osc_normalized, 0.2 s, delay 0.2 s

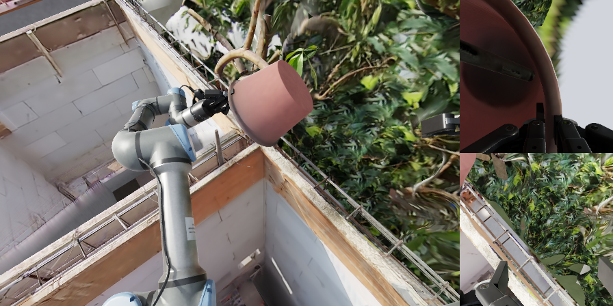R 368 -368 410, 46 -2 -89, -1 -100 2, 88. L 704 111 221, 7 -85 52, -3 52 86, 9. Camera 5 -4 857, 56 13 -82, 8 -99 -10

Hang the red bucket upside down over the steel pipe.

[0.000, 0.000, 0.000, 0.000, 0.000, 0.000, -1.00, 0.000, 0.002, -0.013, 0.000, 0.000, 0.000, 1.00]
